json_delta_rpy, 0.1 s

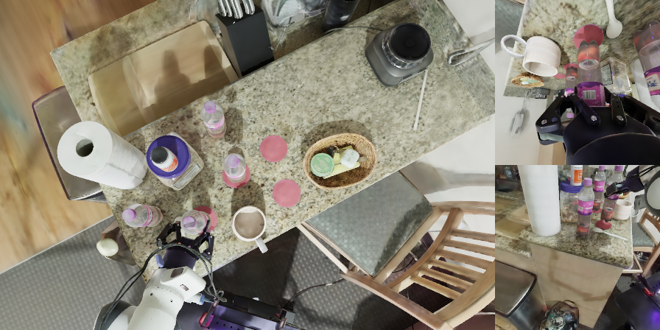R 455 211 158, 79 0 -61, 0 100 0, 59. Camera 487 80 1079, 16 5 -99, 28 -96 0

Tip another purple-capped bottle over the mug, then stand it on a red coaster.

{"arm": {"grip": 0.23}}
